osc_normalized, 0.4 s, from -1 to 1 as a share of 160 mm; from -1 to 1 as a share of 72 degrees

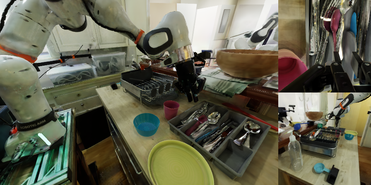R 616 -322 137, 11 -36 -92, 7 -93 37, 23. Camera 232 -554 370, 42 80 -44, 87 -49 -6

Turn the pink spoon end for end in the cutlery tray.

[0.001, -0.001, 0.000, 0.000, 0.000, 0.000, 0.47]
